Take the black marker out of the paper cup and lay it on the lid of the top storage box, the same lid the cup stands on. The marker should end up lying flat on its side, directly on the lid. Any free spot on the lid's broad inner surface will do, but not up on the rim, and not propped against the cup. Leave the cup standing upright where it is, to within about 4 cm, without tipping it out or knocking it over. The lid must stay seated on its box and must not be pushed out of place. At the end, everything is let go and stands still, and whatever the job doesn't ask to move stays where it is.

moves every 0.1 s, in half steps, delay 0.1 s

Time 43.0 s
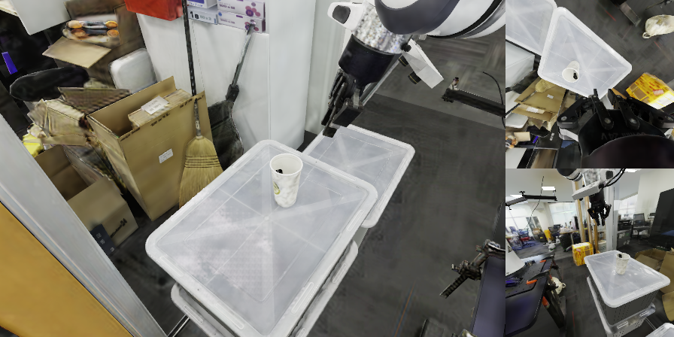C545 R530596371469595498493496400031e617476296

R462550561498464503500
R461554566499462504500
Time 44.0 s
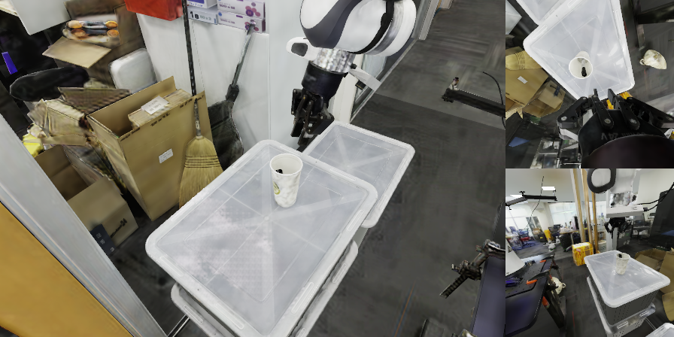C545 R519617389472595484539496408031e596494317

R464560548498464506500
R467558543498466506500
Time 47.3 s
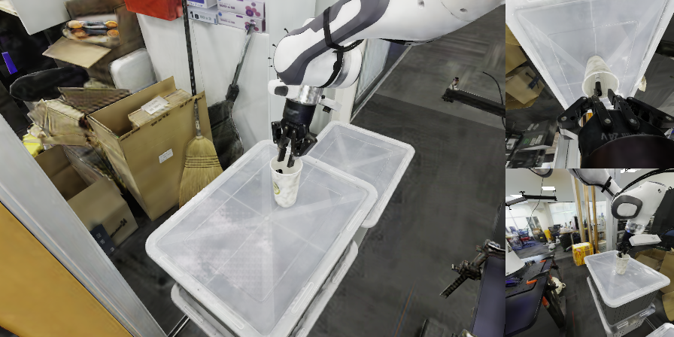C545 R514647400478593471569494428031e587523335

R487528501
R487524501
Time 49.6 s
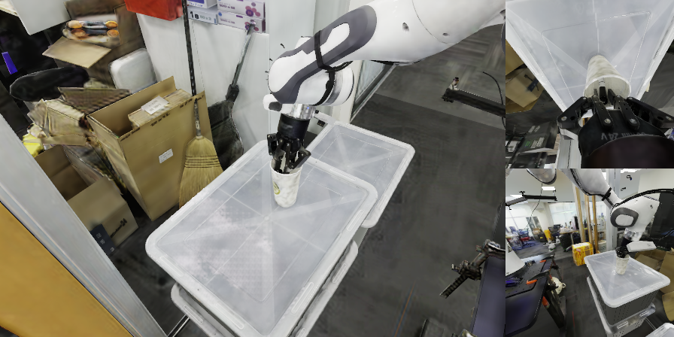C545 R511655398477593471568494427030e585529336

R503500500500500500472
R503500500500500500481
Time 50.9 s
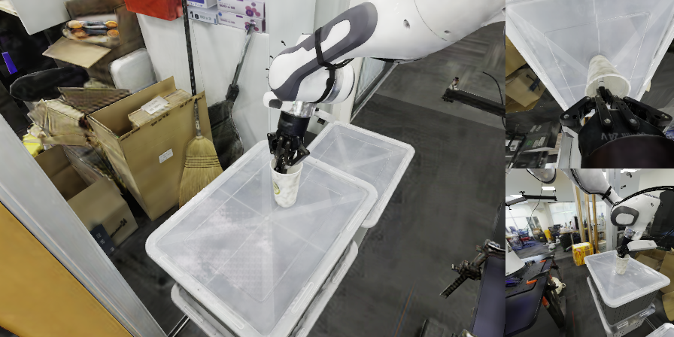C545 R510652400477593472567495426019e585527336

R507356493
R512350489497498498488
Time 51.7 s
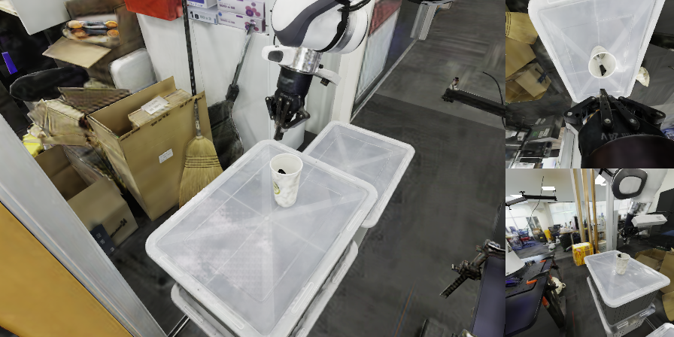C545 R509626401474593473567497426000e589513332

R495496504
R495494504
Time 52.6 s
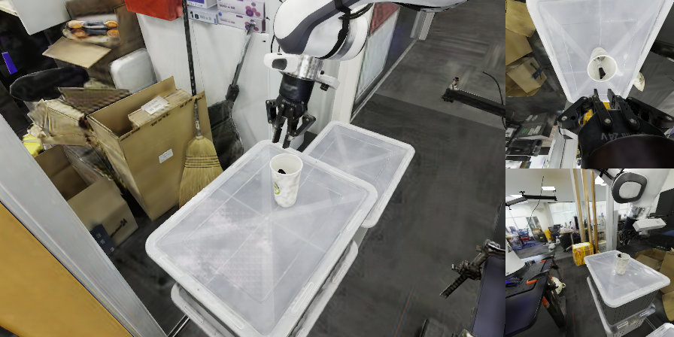C545 R511630400475592471575500434031e590515333

R513528499503480502500
R509524501503482502500
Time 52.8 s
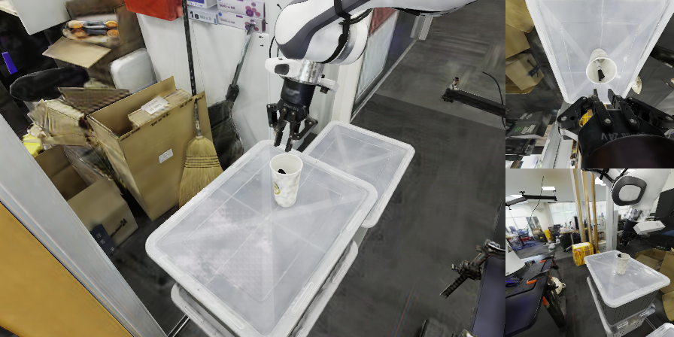C545 R512632400476592470578500438031e590516334

R508524503503482502500
R508524503503484502500
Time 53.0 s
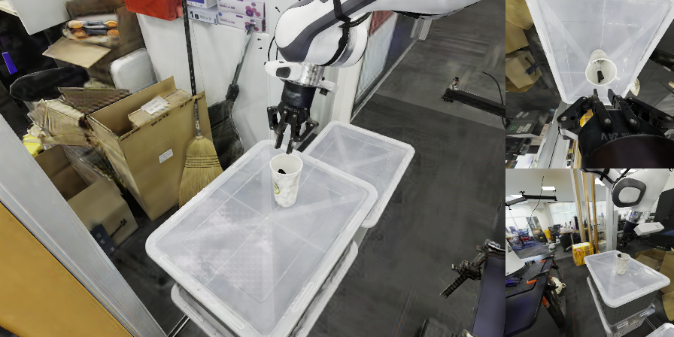C545 R512634399476592470581501441031e590516334

R507522505503484502500
R504518505503488502500
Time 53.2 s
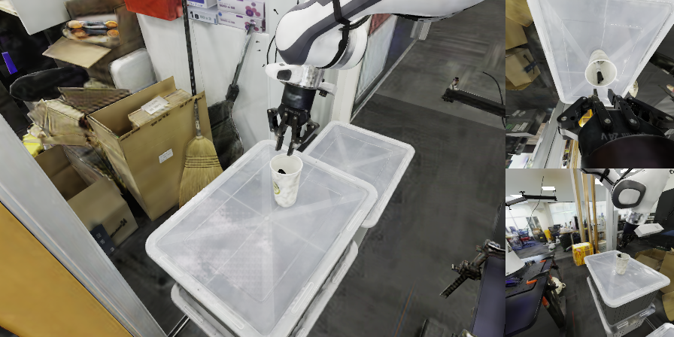C545 R513635399477592470582502443031e590517335

R503512507502492501500
R501508506
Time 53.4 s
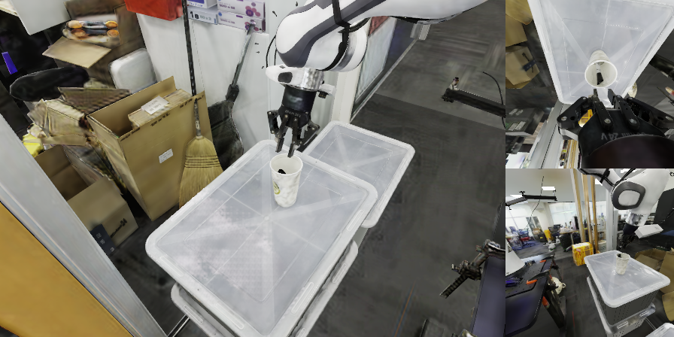C545 R513636399477592470584503445031e590517335

R503506507
R503504507
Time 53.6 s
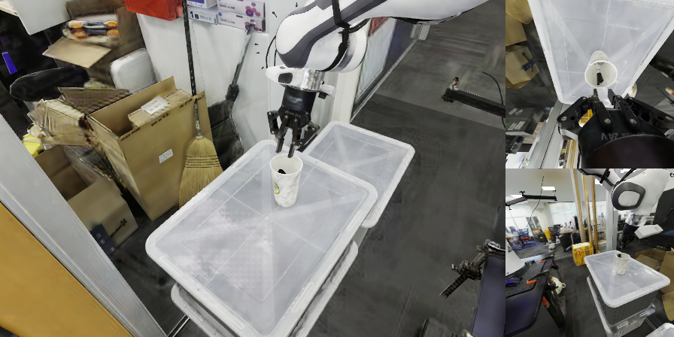C545 R513636399477592470584503446031e590517335

R503504507
R501504506
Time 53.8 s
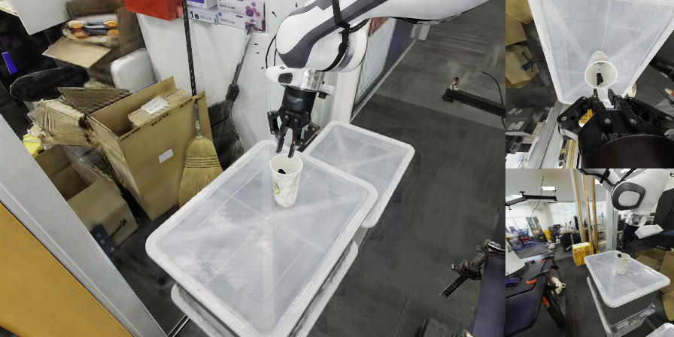C545 R513637399477592470584503446031e590517335

R498504506
R498502503
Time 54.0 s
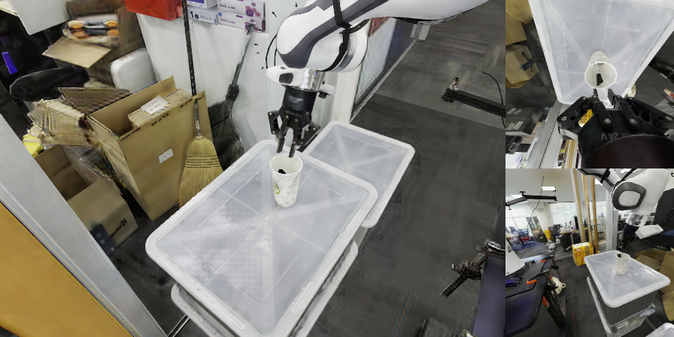C545 R514637400477593470585503447031e591518336

hold
hold
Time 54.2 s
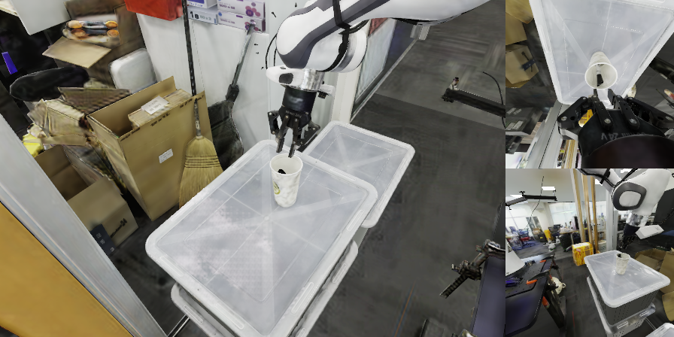C545 R513637400477593470585503447031e591518336

hold
hold
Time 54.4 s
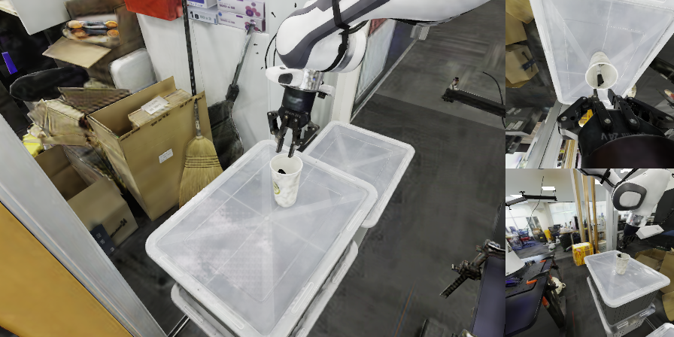C545 R513637400477593470585503447031e590518336

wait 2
R503520500
R505540503
R503560502
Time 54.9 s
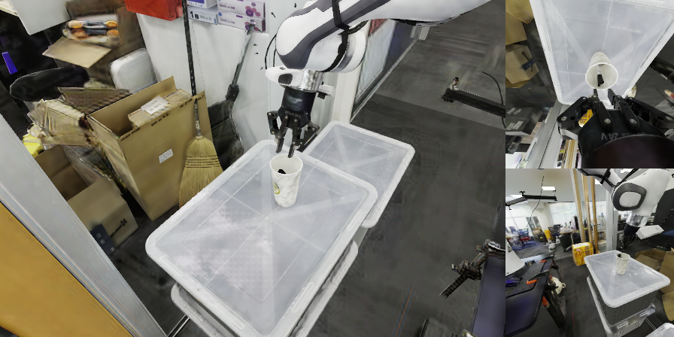C545 R513638400478593470585503447031e590519336

R499570504
R495556504
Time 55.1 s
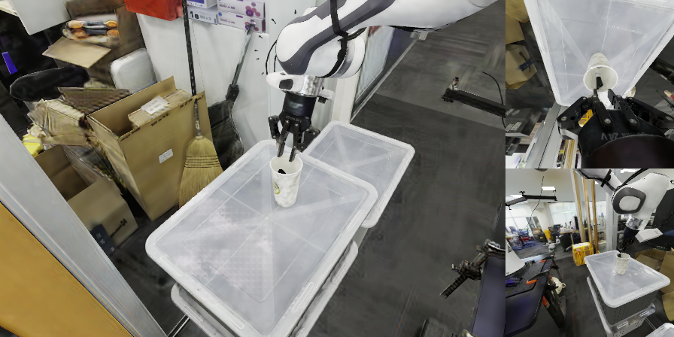C545 R514642400478592469585502447031e590521337

R490548503
R489536502
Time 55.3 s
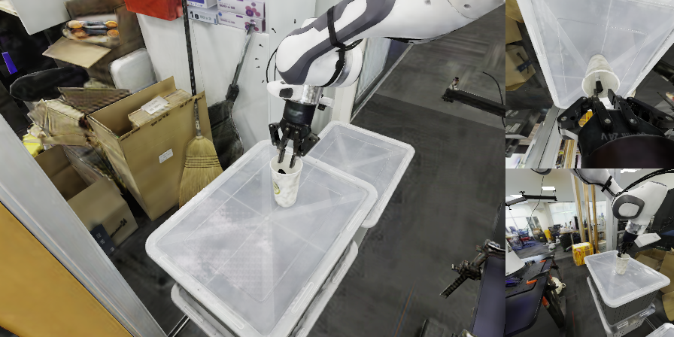C545 R514647399479592469585502447031e589524338

R489528502
R490526500
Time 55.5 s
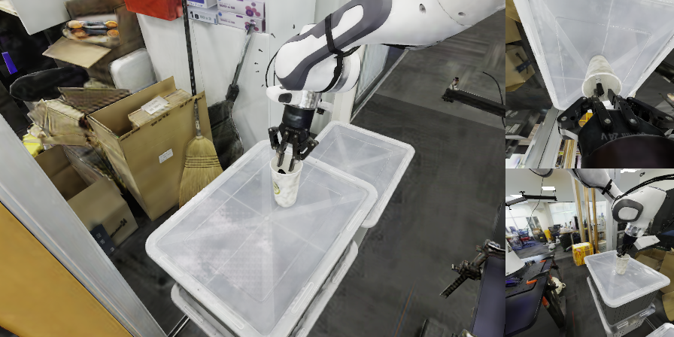C545 R514650399478592469585502447031e589526338

R490522500
R490520498
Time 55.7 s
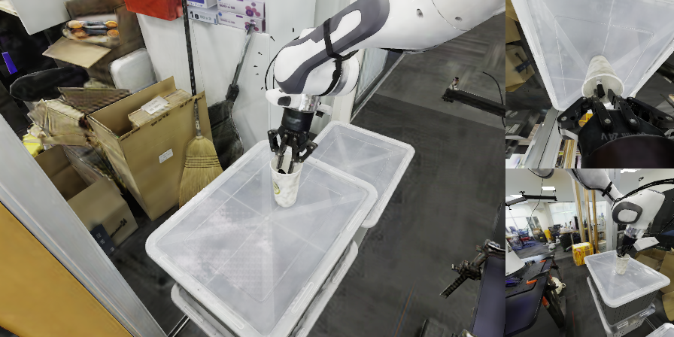C545 R513651399478592469585502447031e588527339

R491514499
R491514499
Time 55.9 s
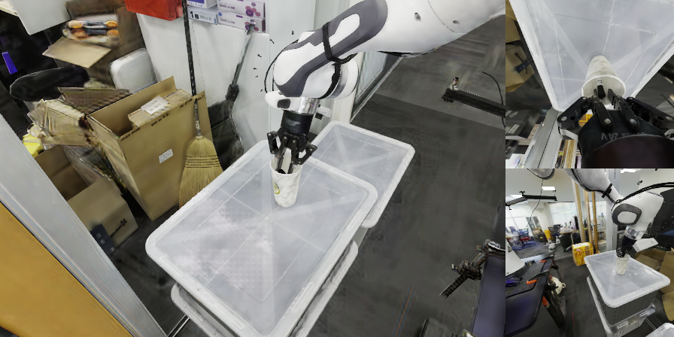C545 R513653398478592469585502447031e588527339

R491514499
R491514499
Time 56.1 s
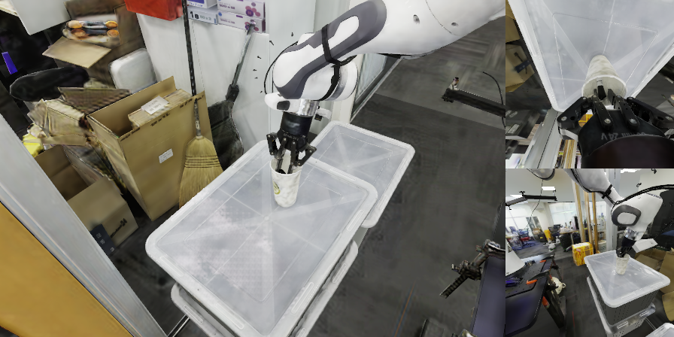C545 R513654398478592469585502447031e588528339

R491512499
R493510500
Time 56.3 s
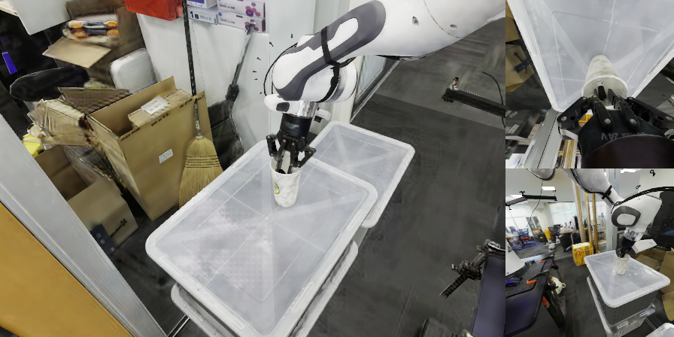C545 R512654397478592468585502447031e588528339

R494506501
R494504501
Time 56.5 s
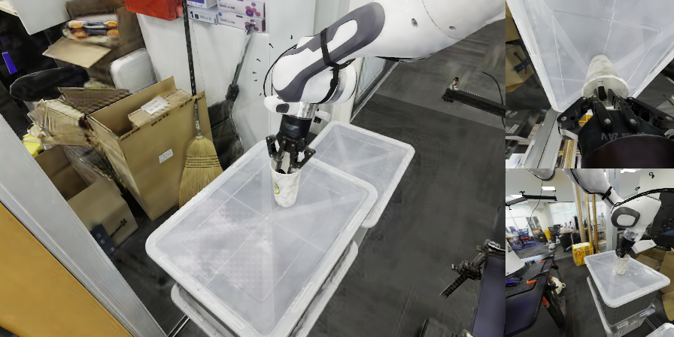C545 R512655397478592468585502447031e588529339

R494502501
R494502501
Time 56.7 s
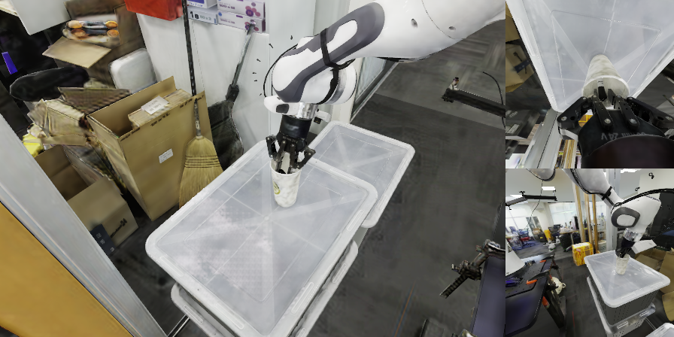C545 R512655397478592469585502447031e588529339

R496502502
hold
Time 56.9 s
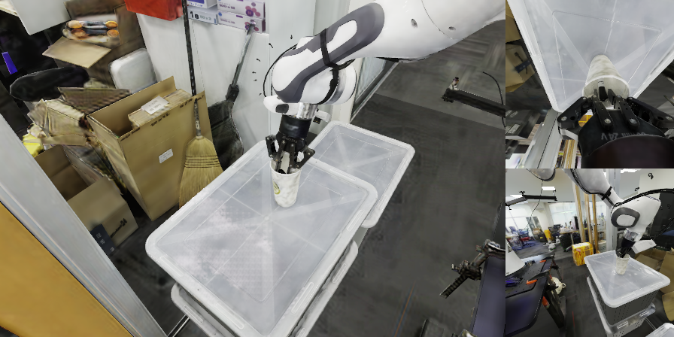C545 R512655398478592469585503447031e588529339

hold
hold
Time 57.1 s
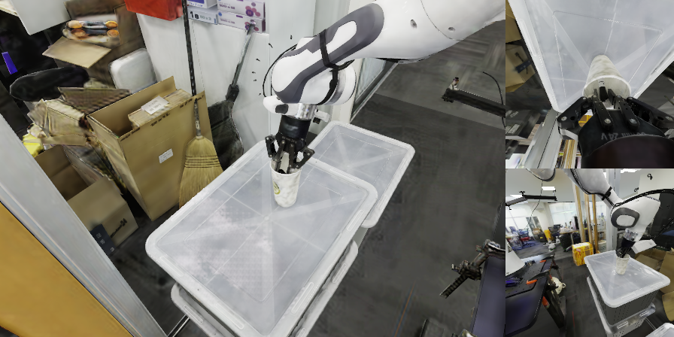C545 R512655398478593469585503447031e587529339

hold
hold
R500500500500500500469
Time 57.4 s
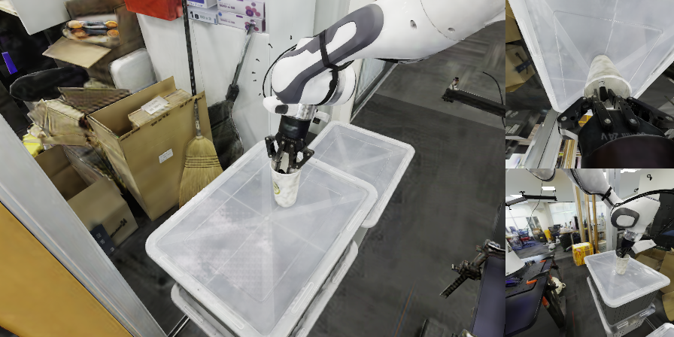C545 R511655398478593470585503447031e587529339

R500500500500500500469
R500500500500500500472
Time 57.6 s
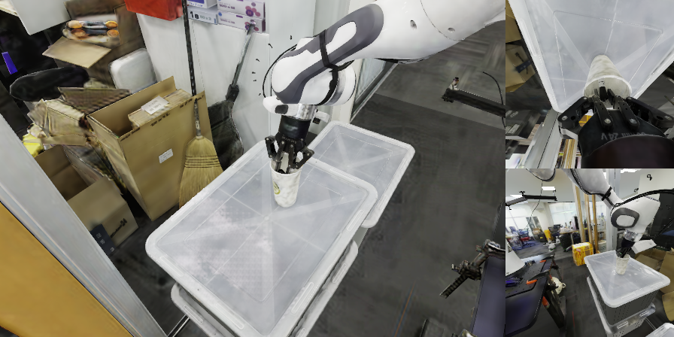C545 R511655398478593470585503447024e587529339

R500500500500500500481
R500500500500500500481
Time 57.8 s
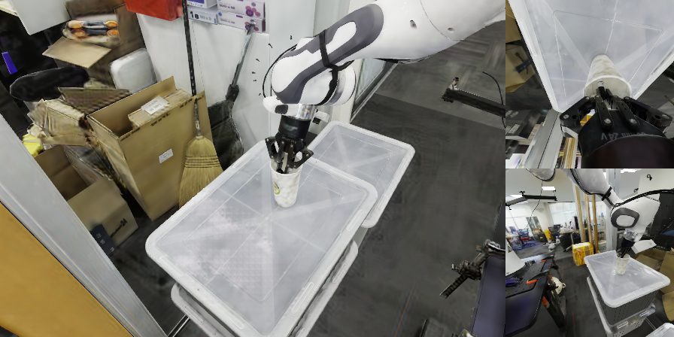C545 R511655398478593470585503447020e587529339

R501500498500500500481
hold
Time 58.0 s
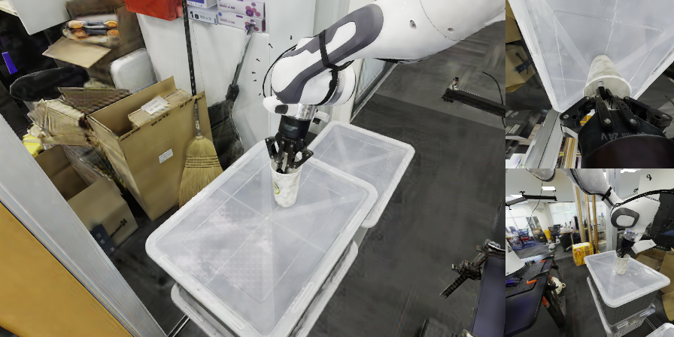C545 R511655398478593470585503447020e587529339

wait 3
R503490500
R503480500
R504458498
R504438498
R505408496
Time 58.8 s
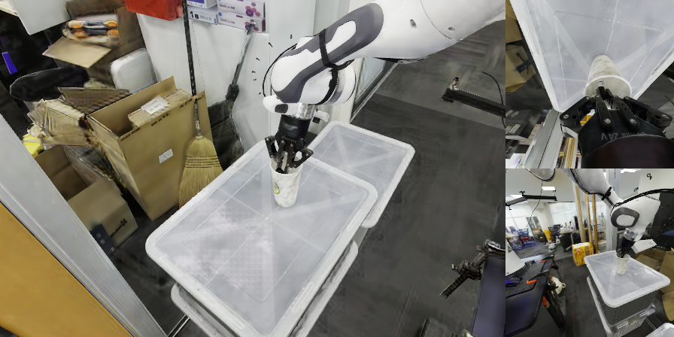C545 R511654398477593470585504447020e587528339

R511388491
R516372487
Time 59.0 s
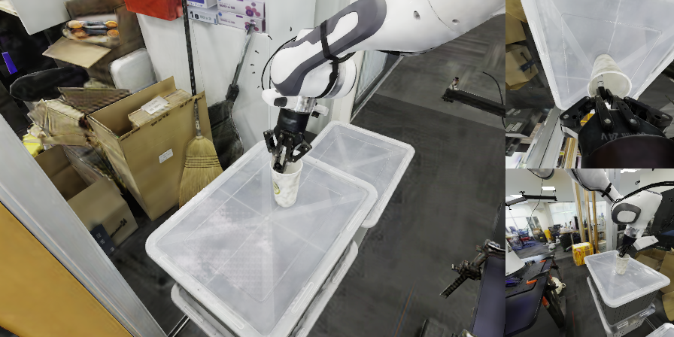C545 R510649399476593471585506447020e588526338

R519364487495502497490
R522368486495502494490
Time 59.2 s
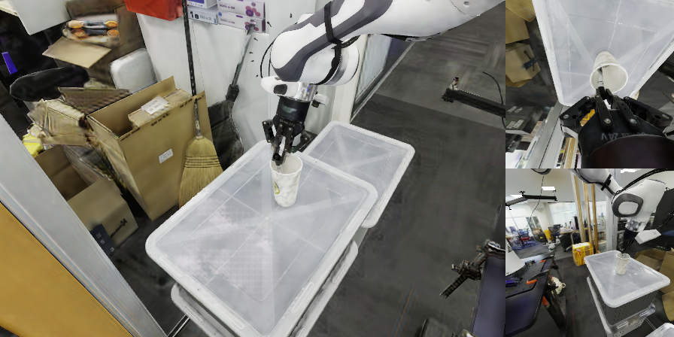C545 R509641400475592471585506448020e589521337

R524376487495502494490
R522394489496502492490
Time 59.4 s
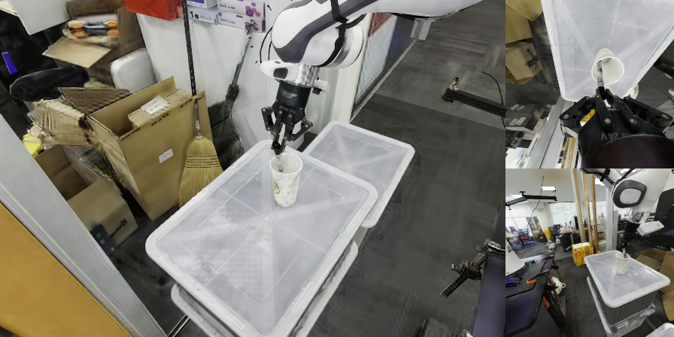C545 R509631400474592471585507448020e591517335

R523410492496502492490
R524442490497502490490
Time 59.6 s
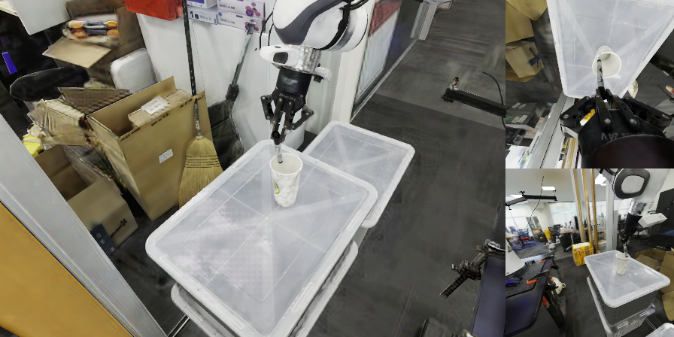C545 R508624400474592470585507447020e592513334

R526466491497500490490
R526484491499500492490
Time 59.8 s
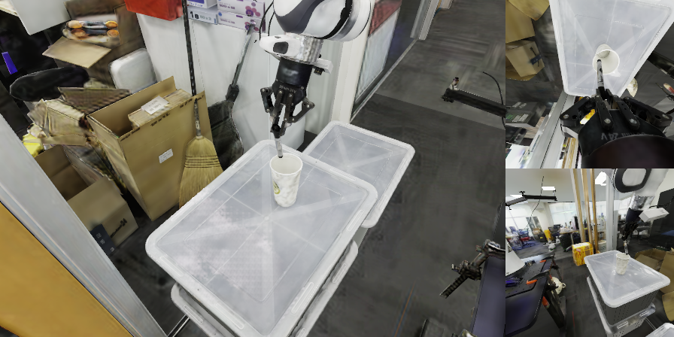C545 R508619400474592470585507447020e593512333

R524492490499502492490
R523492492499502492490
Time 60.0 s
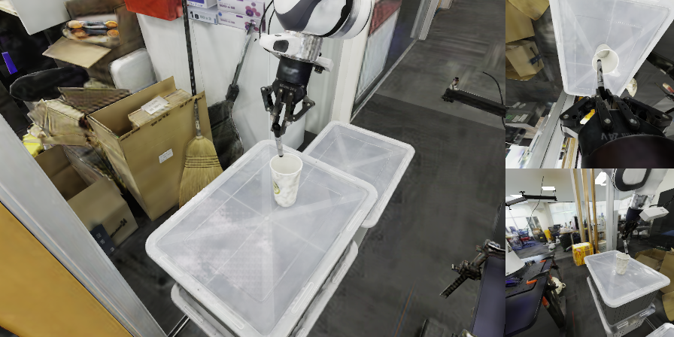C545 R509619400475592470585506448020e593511333

R522490493499502492490
R517488493497500493490
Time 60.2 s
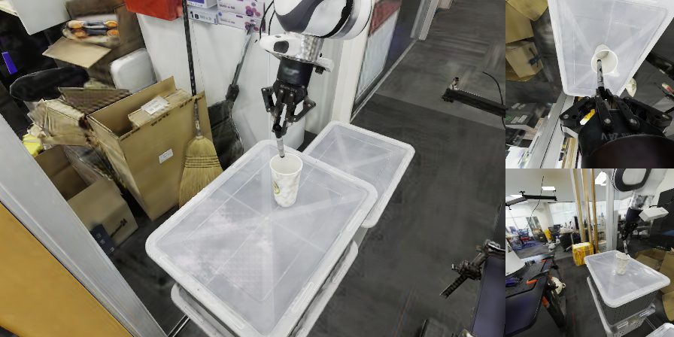C545 R510619400476592470585505447020e593511333

R512488494
R506492495
